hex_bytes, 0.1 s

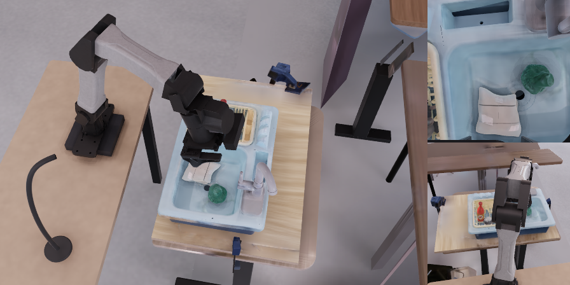R -46 1022 694, 26 96 -4, -27 3 -96, 61. Camera 1109, 0 81 58, 100 0 0

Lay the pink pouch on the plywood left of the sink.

7F78048678037F180A2E1
